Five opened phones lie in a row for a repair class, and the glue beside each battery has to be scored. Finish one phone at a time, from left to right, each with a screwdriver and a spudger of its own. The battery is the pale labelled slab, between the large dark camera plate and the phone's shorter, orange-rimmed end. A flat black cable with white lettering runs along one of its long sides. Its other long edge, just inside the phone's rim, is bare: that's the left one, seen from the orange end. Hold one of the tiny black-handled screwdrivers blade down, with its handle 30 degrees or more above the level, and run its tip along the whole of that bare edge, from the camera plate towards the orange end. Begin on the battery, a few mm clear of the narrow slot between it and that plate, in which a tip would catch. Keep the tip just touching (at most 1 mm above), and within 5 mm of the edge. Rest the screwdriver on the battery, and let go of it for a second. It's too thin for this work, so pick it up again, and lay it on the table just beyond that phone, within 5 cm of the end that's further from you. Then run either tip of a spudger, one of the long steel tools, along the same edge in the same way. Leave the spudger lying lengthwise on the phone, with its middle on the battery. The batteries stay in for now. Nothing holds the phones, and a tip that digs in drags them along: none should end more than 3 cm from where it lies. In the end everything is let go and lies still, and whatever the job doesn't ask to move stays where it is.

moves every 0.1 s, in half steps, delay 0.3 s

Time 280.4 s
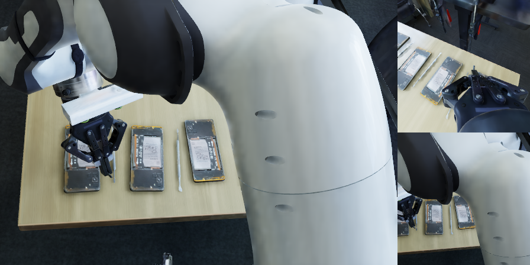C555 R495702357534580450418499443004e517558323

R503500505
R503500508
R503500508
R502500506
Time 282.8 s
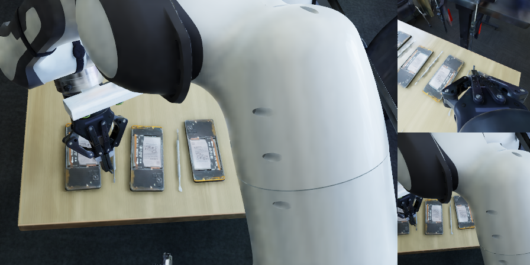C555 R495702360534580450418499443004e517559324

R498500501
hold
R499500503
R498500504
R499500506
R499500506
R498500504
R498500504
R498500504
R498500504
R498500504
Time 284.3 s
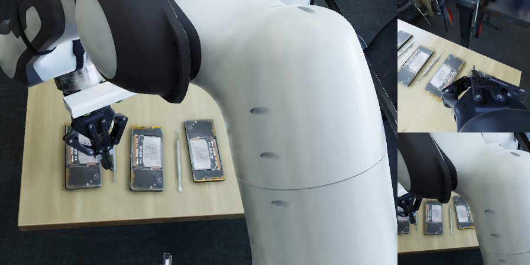C555 R495702361534580451418500443004e517560325

R498500504
R499500503
R499500503
R501500504
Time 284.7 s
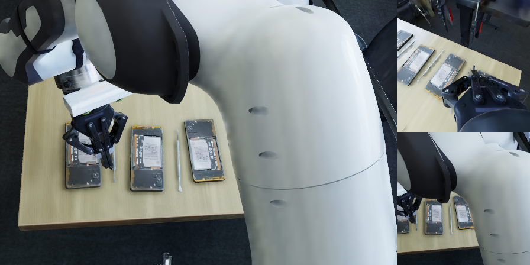C555 R495702361534580451418500443004e517560325

R499500506
R499500506
R501500504
R499500503
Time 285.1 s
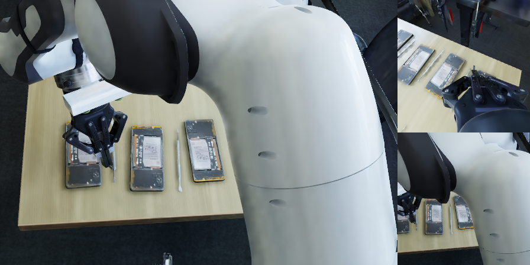C555 R495702362534580451418500443004e517560325

R499500503
R499500503
R499500506
R499500506
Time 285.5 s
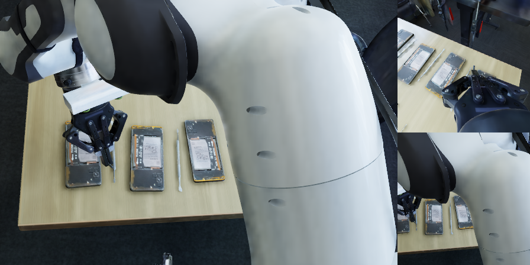C555 R495702363534580451418500443004e516561325

R499500506
hold
hold
R499500503
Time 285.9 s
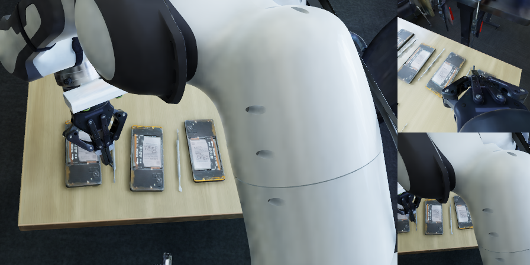C555 R494702363534580451418500443004e516561325

R499500503
R499500506
R499500506
R499500506
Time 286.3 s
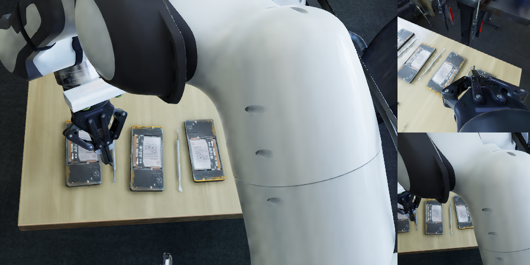C555 R494702364534580451418500443004e517562326

hold
hold
R499500503
hold
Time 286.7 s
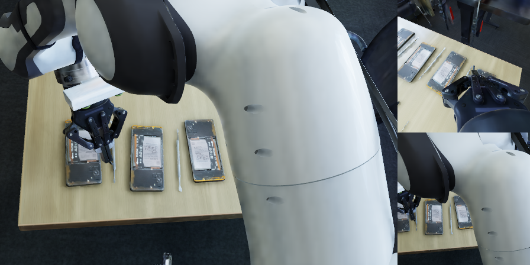C555 R494702364534580451418499443004e517562326

R498500504
R499500506
R499500506
hold
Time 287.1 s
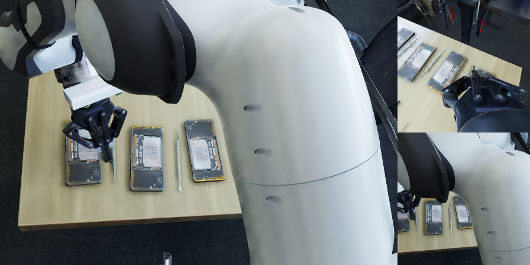C555 R494702365534580450418499443004e517562326

hold
hold
hold
hold
